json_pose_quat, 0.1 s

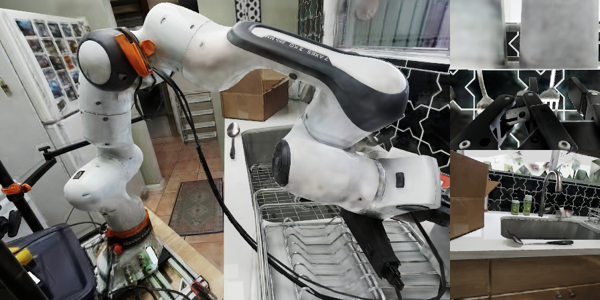R 340 -703 400, 61 -68 -40, 75 66 0, 40. Camera -119 -630 707, 60 67 -44, 70 -70 -12
{"arm": {"position": [0.340, -0.703, 0.400], "rotation": [0.498, 0.344, 0.764, -0.224], "gripper": 0.040}}

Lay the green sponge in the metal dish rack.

{"arm": {"position": [0.342, -0.705, 0.402], "rotation": [0.498, 0.343, 0.764, -0.226]}}
